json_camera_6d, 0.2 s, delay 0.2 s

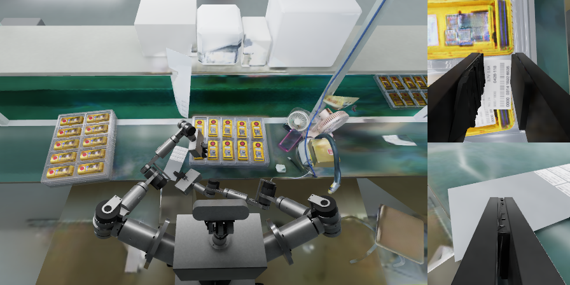R -231 194 1404, -72 -28 64, 63 -65 43, 0. L -57 69 1397, 35 54 76, -7 83 -56, 22. Camera 1315, 1 -53 -85
{"right": {"position": [-0.231, 0.194, 1.404], "rotation": [-0.297, -0.705, -0.643, 0.627, -0.652, 0.426], "gripper": 0.000}, "left": {"position": [-0.057, 0.069, 1.397], "rotation": [0.934, -0.141, -0.328, -0.071, 0.827, -0.558], "gripper": 0.022}}

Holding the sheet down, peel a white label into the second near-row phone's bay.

{"right": {"position": [-0.231, 0.194, 1.404], "rotation": [-0.298, -0.705, -0.643, 0.627, -0.653, 0.425], "gripper": 0.000}, "left": {"position": [0.000, 0.068, 1.403], "rotation": [0.942, -0.190, -0.275, 0.012, 0.841, -0.541], "gripper": 0.021}}
